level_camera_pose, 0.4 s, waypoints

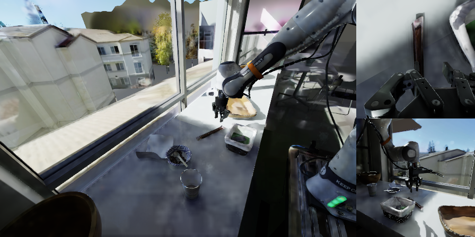R 235 487 698, 0 100 3, 42 3 -91, 46. Camera 615, -3 56 83, 100 6 0
R559622425500600503542503409046

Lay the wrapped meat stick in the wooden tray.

R554629429500600499549499413046
